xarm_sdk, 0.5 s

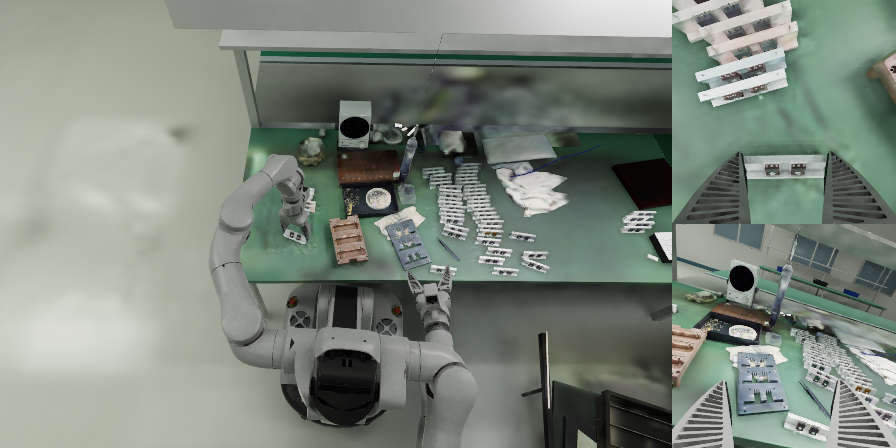R 365 -262 179, 93 -1 -37, 11 -95 30, 119. L 546 215 28, -3 1 -100, -34 -94 0, 94. Camera -188 24 1378, 51 2 -86, 8 -100 2
right.set_servo_cartesian([364.9, -262.2, 179.2, 141.3, -61.9, 41.8])
right.set_gripper_position(843)
left.set_servo_cartesian([546.4, 214.7, 27.9, -180.0, 1.9, -19.7])
left.set_gripper_position(669)

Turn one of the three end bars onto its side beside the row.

right.set_gripper_position(842)
left.set_servo_cartesian([557.9, 206.2, 32.0, -180.0, 1.0, -20.2])
left.set_gripper_position(745)
